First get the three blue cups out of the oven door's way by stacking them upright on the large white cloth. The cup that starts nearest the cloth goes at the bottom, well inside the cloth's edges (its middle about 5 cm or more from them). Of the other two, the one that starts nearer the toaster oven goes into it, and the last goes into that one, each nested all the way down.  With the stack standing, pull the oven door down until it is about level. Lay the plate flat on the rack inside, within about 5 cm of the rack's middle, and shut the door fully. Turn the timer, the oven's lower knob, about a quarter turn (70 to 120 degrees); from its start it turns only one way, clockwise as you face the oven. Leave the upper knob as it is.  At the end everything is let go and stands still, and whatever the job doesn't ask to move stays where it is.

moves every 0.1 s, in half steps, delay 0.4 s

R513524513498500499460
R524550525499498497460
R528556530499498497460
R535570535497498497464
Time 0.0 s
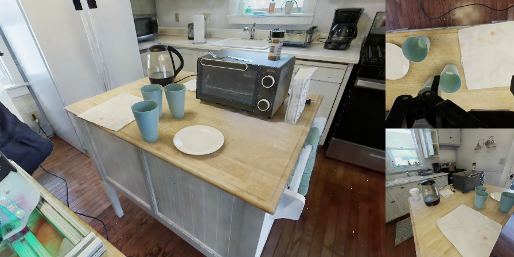C532 R421501416503600498424503565088e370434309

R541576536497496495474
R543576537497496495484
R544578538497496495493
R546580538497496495500
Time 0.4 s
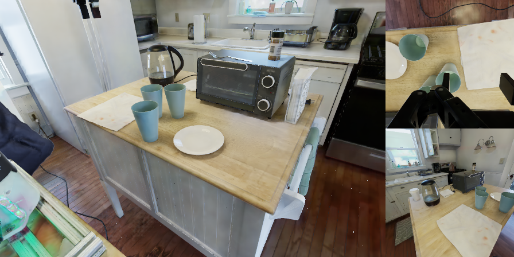C532 R423507420502600498424504564057e372433313

R547576536498496493500
R547578536498496493500
R546578538497496495500
R544576538497498495500
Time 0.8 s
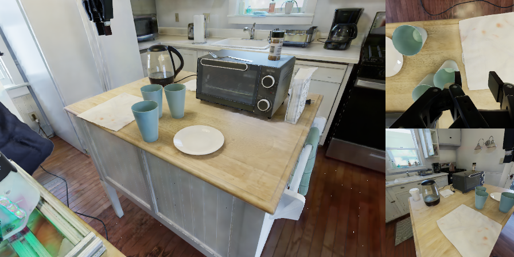C532 R428519426504600496423505563040e377432320

R546576540497498495500
R547576543498498493500
R546570545498498493500
R546568547497498495500
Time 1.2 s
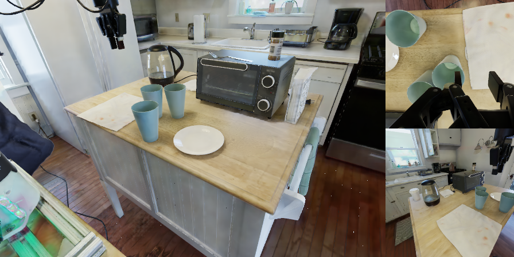C532 R434531431505600495422507562040e383432329

R542560545
R539552542497500495500
R534542537
R530534531
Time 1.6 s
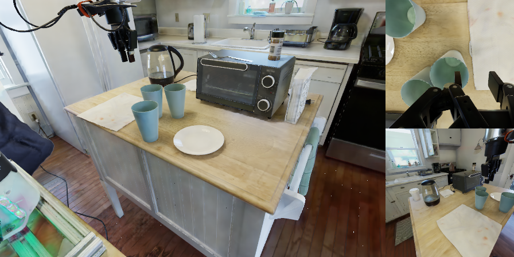C532 R439543435507600494421509561040e389434338

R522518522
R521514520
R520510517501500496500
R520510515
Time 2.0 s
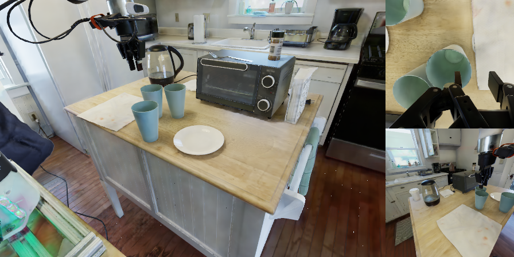C532 R443551440508599493421511560040e393436345

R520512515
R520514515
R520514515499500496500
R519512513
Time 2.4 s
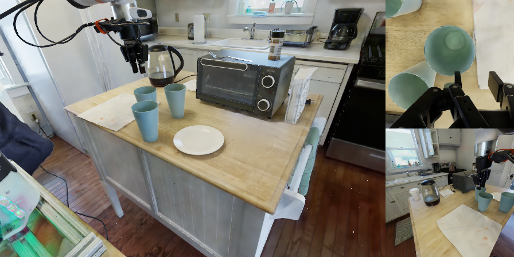C532 R444553442508599493421511560040e395437348

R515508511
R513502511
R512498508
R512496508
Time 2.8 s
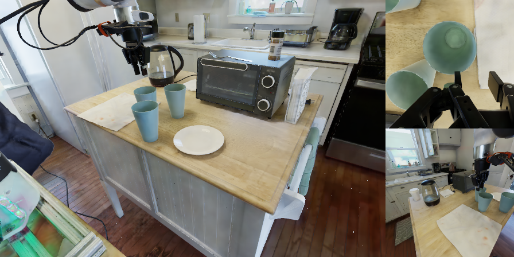C532 R446556443508599492420511559040e397438349

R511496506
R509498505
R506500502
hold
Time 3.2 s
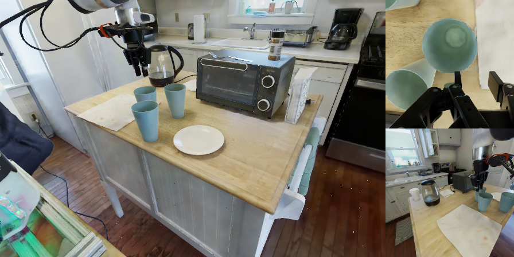C532 R446556443509599492420512559040e397438350

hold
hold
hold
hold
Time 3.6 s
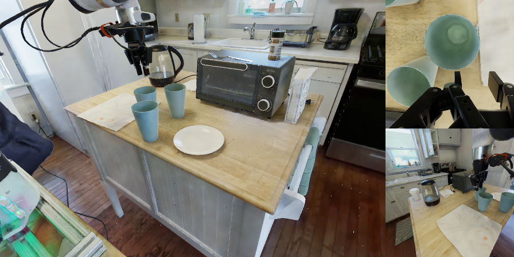C532 R448556444510599492421513560040e398439351

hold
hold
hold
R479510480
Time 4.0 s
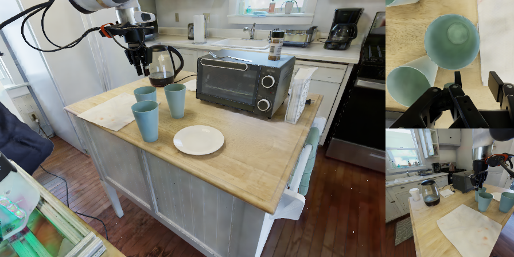C532 R447556444510599492421513560040e397439351

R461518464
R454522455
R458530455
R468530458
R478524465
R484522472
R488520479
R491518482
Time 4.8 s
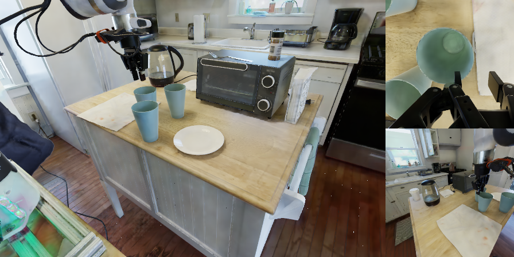C532 R442562441509599492421512560040e397438350

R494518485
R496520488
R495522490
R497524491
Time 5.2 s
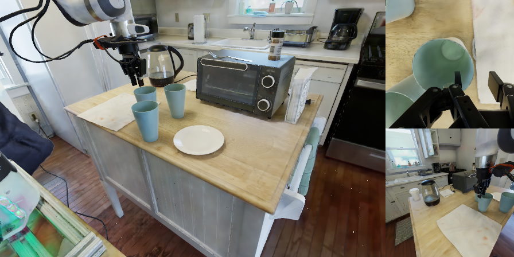C532 R441565439509599492421512560040e397438350

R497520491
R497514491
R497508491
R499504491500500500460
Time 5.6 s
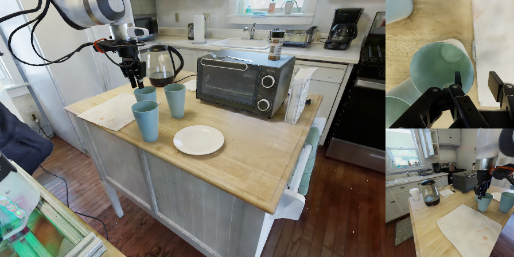C532 R441568439510599492421512560040e397439351

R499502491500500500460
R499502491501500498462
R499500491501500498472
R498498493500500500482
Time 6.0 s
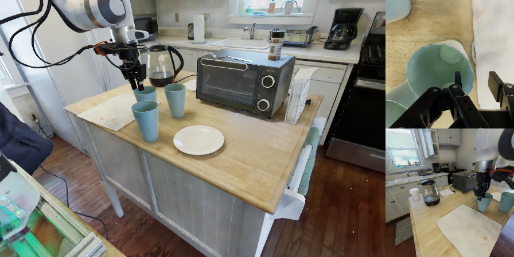C532 R440569439510599492421512560038e398439351

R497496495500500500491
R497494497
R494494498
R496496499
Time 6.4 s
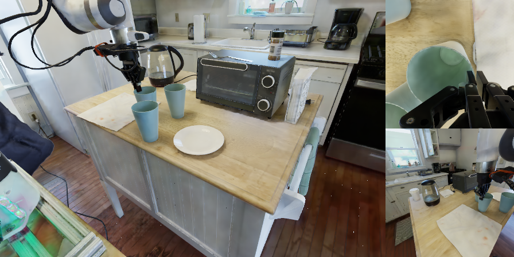C532 R441570438510599492421512560003e398439351

R498496499
R500496500
hold
hold
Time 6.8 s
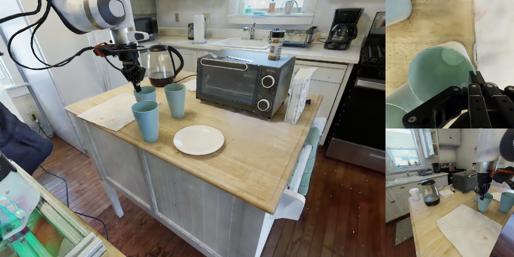C532 R440570437510599492421513559003e397439351

hold
hold
hold
hold
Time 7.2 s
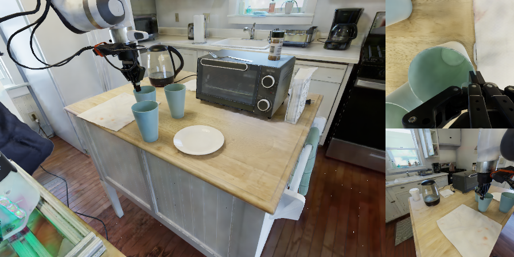C532 R441570437510599493421513560003e397438351

R485468508
R472438516
R451426526
R435424538
R432438541
R426460545
R425478549
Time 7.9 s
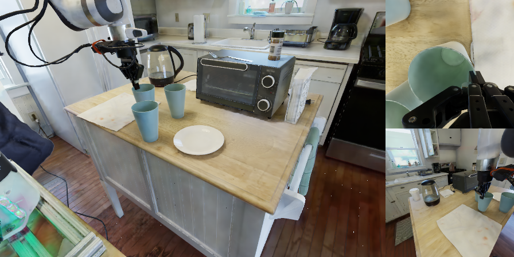C532 R438565439510599493421512560003e395438349

R427490550
R426502553
R427512556
R431520557
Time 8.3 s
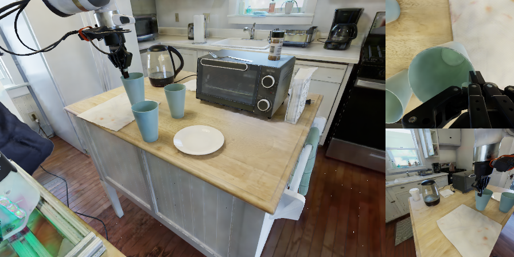C532 R426557445510599494420512559003e391436347

R453522546
R471534537
R486542531
R491546529
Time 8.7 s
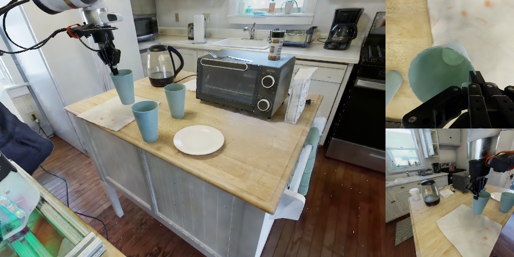C532 R414556451510599495420511559002e390437349

R493544529
R492540531
R494534532
R496528530
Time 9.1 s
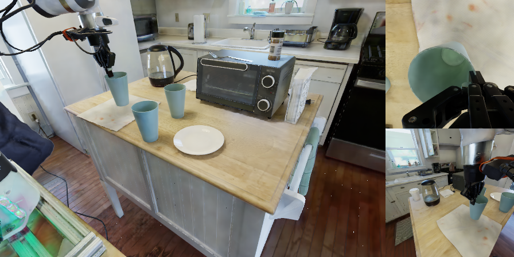C532 R409560453509599493420511559002e390438353

R500526527
R502526526
R505528525
R505528525
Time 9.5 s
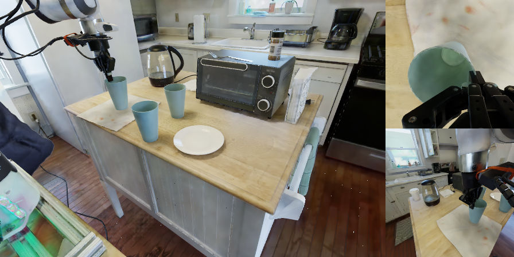C532 R408564454509599492420512559002e391440356

R505524525
R503518522
R503514522501500496538
R505512523501500496538
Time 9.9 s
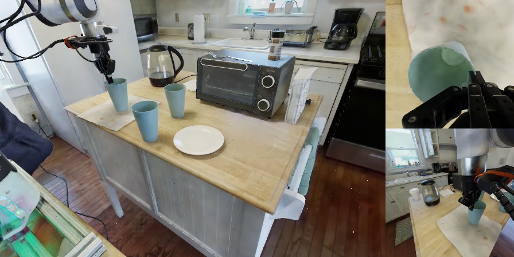C532 R408566454509599492420512560002e391440357

R503512522501500496535
R503512522501500498526
R502512520501500498517
R502510513500500500508
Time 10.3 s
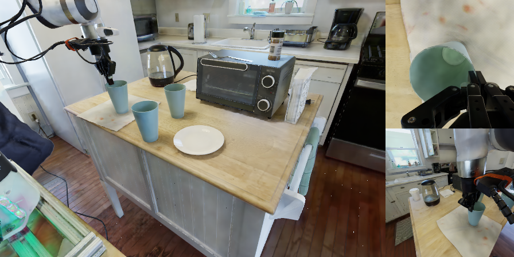C532 R408567454509599492421512560014e392441358

R501506509
R503502503
hold
R503496497
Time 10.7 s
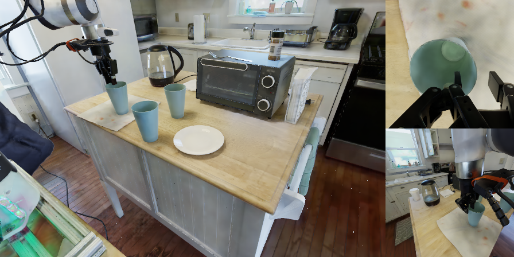C532 R408569457510599492421513559041e392442360

R502496494
R502496494
R502496494
R500498494
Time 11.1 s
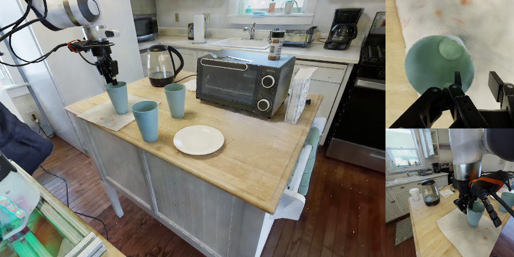C532 R408569458510599492421512560041e393442361

R499498496
R499498496
R499498496
R500498494
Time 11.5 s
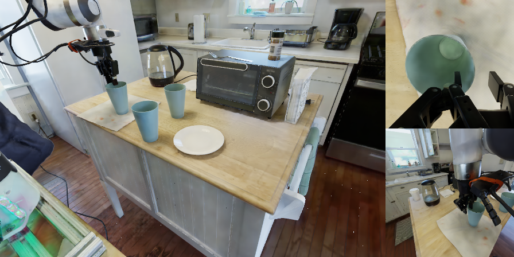C532 R408569458510599493421512560041e393442361

R500498494
R500498494
R500498494
R500498494
R499498496
R501498496
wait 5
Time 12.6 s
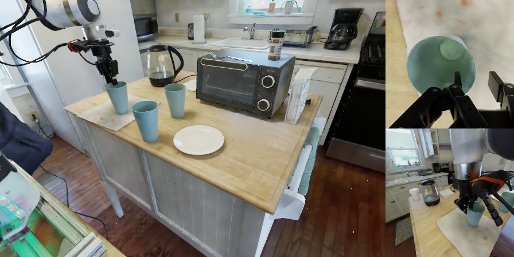C532 R408569457510599492421512560041e393442360

R497462501
R494426504
R522404497500502500500
R547396492499504502500
R571426488499504504500
R585462486499504504500
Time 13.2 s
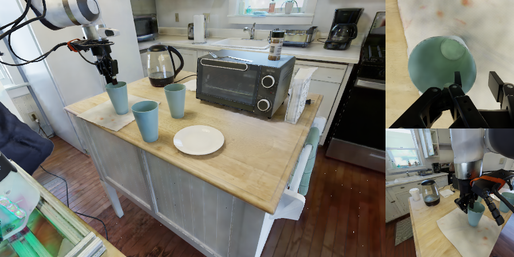C532 R408566457511599492421513560041e392441358

R587490486498504506500
R584506488498504506500
R583510489500504506500
R580512495500504506500
